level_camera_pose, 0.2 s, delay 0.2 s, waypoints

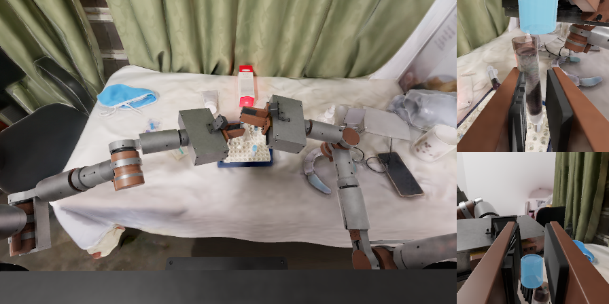R 48 409 370, -97 -20 10, 10 0 99, 15. L 29 464 365, 90 25 37, 38 0 -93, 12. Base. Head 0 58. Camera 646, 1 85 53, 100 -1 0
R512602342403480510510500599015 L507616341590525537538500407012 B500500500 E500500

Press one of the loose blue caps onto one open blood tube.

R512603343403479510510500599000 L507616341589525537538501407000 B500500501
